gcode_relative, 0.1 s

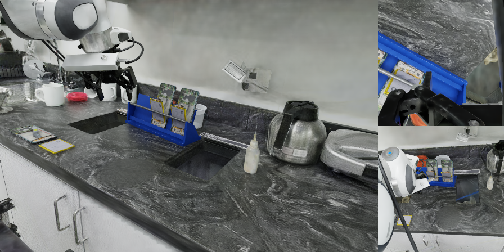R 506 110 131, 35 7 -93, -45 89 -10, 88. Camera 13 -468 324, 80 49 -34, 55 -83 7

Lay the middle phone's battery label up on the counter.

G91 G1 X10.5 Y-6.9 Z2.3 A1.2 B-1.0 C-3.9 S88.1
